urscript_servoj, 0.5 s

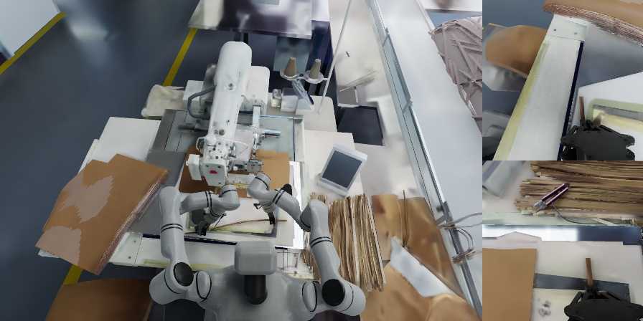R joints 88 108 -119 -49 -120 -106 325, 355 -84 19, 1 -26 -96, -100 -5 0, 7. L joints -71 -86 142 86 103 107 -353, 278 253 11, -11 44 -89, 97 24 0, 7. Camera -147 42 1201, 57 3 -82, 8 -100 1
servoj([1.5355, 1.8906, -2.0803, -0.8557, -2.1024, -1.8561, 5.6697]) # right
rq_move(226) # right
servoj([-1.2461, -1.4998, 2.4781, 1.4928, 1.7953, 1.8634, -6.1647]) # left
rq_move(226) # left

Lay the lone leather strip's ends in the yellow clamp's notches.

servoj([1.5371, 1.8883, -2.0904, -0.8618, -2.1033, -1.8451, 5.6214]) # right
rq_move(255) # right
servoj([-1.2643, -1.4782, 2.4749, 1.5149, 1.7939, 1.8702, -6.1178]) # left
rq_move(255) # left
